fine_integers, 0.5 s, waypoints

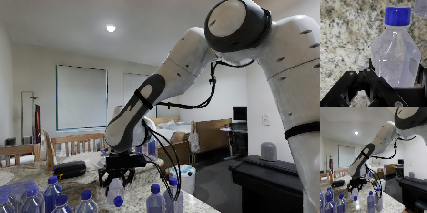R 598 109 116, 17 5 -98, 33 94 10, 57. Camera 30 413 444, 71 -70 1, -70 -71 -2
59785,10880,11619,5050,29402,1140,5711

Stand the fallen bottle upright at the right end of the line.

56527,533,15561,10288,31674,6178,1727
